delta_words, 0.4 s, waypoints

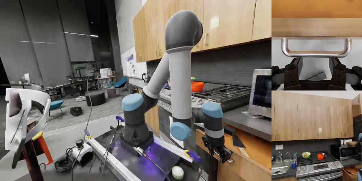R 375 497 476, 20 98 7, 34 0 -94, 45. Camera 551, -2 21 98, 99 10 0

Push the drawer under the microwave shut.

R right 28 away 10 tipaway 1 tipright 2 open 1
